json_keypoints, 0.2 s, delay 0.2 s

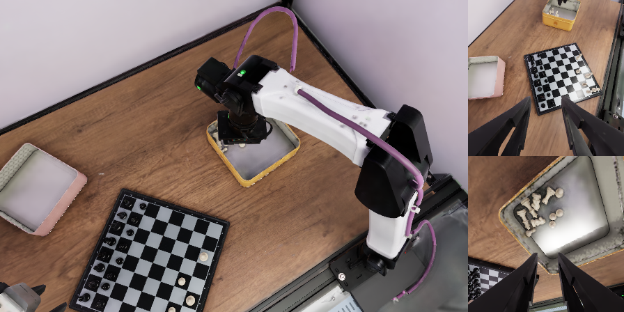R 378 -173 102, 3 0 -100, -48 -88 -2, 29. L 258 272 204, 27 -61 -75, -91 -42 1, 43. Camera 152 -9 750, 29 -19 -94, -52 -86 2
{"right": {"points": [374.0, -173.8, 221.6, 389.5, -151.9, 102.1, 366.3, -194.7, 101.2]}, "left": {"points": [225.4, 345.1, 293.3, 229.4, 258.8, 204.2, 286.7, 285.6, 203.2]}}

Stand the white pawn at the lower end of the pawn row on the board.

{"right": {"points": [389.1, -186.7, 203.9, 400.9, -164.6, 84.0, 377.2, -208.2, 83.9]}, "left": {"points": [225.7, 345.3, 293.1, 229.4, 259.0, 204.0, 286.9, 285.8, 203.0]}}
